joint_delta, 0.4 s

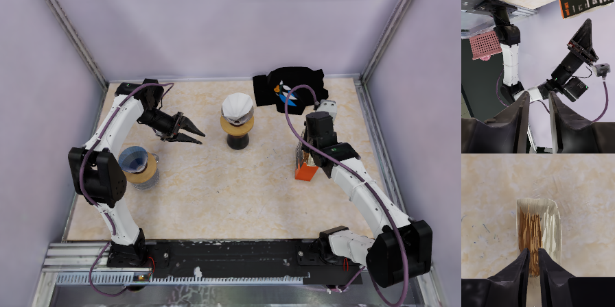R joints 17 66 52 -26 21 17, 326 -264 170, 77 -14 -63, -19 -98 0, 12. L joints -10 107 99 -85 54 -70, 295 91 245, -18 -79 -59, 90 -38 23, 20. Camera -157 -31 955, 49 3 -87, 0 -100 -4

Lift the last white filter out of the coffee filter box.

R500506491499502503499 L500499501500500500501
